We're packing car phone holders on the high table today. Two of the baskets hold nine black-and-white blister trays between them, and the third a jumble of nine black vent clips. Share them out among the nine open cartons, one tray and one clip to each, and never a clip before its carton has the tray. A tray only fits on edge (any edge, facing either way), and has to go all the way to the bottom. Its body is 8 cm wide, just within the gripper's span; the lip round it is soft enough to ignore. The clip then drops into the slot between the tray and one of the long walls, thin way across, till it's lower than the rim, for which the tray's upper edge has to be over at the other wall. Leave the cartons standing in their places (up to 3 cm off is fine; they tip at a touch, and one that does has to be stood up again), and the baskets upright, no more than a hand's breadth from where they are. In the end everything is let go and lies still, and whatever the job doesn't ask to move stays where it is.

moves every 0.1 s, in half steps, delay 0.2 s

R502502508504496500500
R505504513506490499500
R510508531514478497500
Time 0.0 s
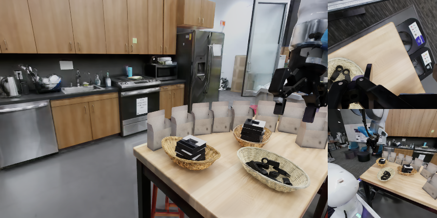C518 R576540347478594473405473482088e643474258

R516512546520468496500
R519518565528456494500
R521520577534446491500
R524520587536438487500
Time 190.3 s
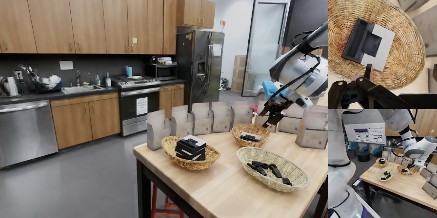C518 R618583450466587535532475592088e628471326

R472528474462540539500
R474528477464538535500
R481520485472530529500
R483518489478526523500
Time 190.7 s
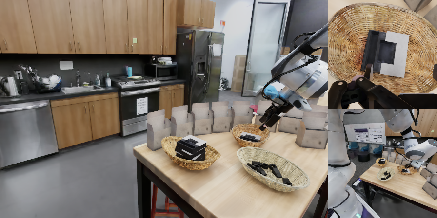C518 R615587446458587527549496587088e629472328

R485516492481522519500
R485516492483518518500
R486514494484518517500
R489510497487514514500
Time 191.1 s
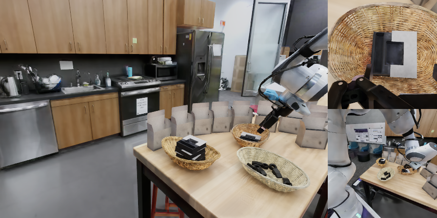C518 R613591444455586524555506583088e631473330

R492510498490514512500
R492510498490512512500
R492512498492512511500
R493508499491510509500
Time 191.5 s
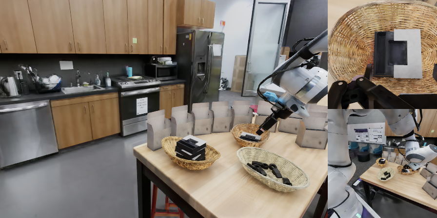C518 R613593444453585523557509582088e631474331

R493504499493510508500
R494500501493510508500
R494498501493510508500
R494498501493510508500
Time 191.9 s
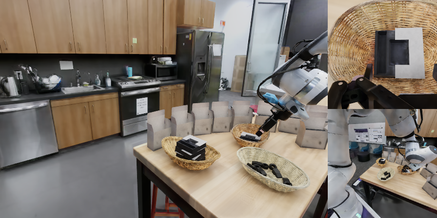C518 R613594444452585522557510581088e632474332

R494500501493510508500
R494500501495508507500
R496500500496504505500
R496500500
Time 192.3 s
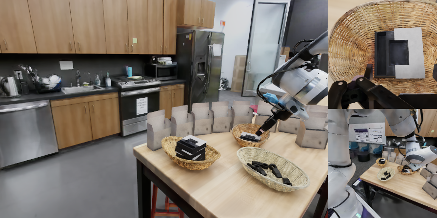C518 R612594444451584522559513579088e632474332

hold
hold
hold
hold
